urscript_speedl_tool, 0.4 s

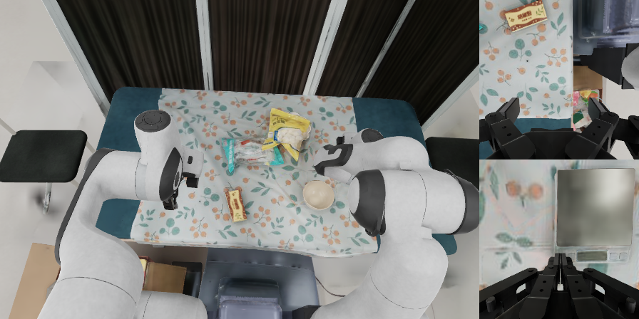R 407 1077 558, 1 99 17, 100 0 -5, 1. L -169 819 353, -2 100 -4, -9 -4 -100, 85. Camera 1113, 1 87 49, 100 -1 0

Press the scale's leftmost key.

speedl(in_tool([-0.001, 0.000, 0.004, 0.00, 0.00, 0.00]), a=5) # right
rq_move(255) # right
speedl(in_tool([0.000, 0.000, 0.000, 0.00, 0.00, 0.00]), a=5) # left
rq_move(0) # left
